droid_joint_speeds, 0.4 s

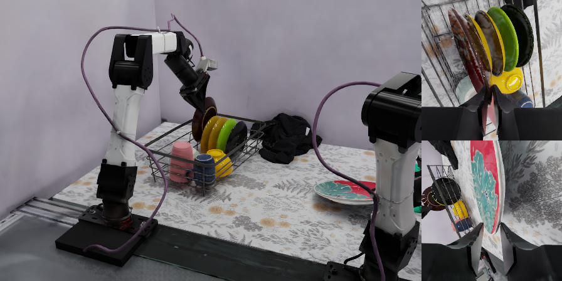R joints -33 76 28 -13 -51 32, 262 -302 82, 67 50 -56, -41 -38 -83, 26. L joints 3 115 111 -64 30 16, 438 256 192, 37 -48 -79, -38 -86 35, 7. Camera -684 -224 579, 86 35 -38, 37 -93 0

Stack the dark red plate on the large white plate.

[-0.25, -0.33, 0.15, -0.32, -0.32, -0.48, 0.71, -0.05, -0.48, -0.22, 0.28, 0.10, 0.11, 1.00]
